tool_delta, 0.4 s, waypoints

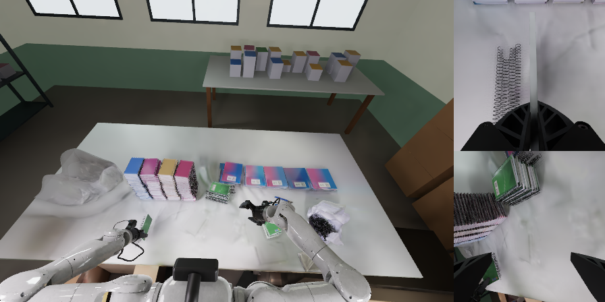R 132 980 463, -60 71 38, 60 71 -38, 88. L -448 1117 406, 11 87 49, 99 -8 -8, 6. Camera 1206, 2 72 69, 100 -3 0

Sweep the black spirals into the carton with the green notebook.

R500500500500500500501 L500502503499500501497
